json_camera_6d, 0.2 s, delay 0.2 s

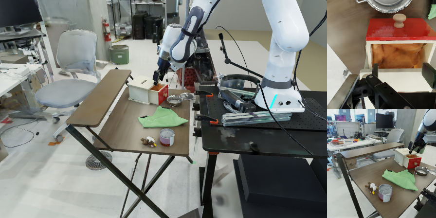R -31 -161 1287, -26 73 63, -45 48 -75, 72. Camera 675, 0 -85 -53
{"arm": {"position": [-0.031, -0.161, 1.287], "rotation": [0.851, 0.482, -0.207, -0.455, 0.482, -0.749], "gripper": 0.072}}

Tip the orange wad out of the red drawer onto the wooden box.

{"arm": {"position": [-0.051, -0.141, 1.307], "rotation": [0.838, 0.514, -0.183, -0.456, 0.474, -0.753], "gripper": 0.072}}
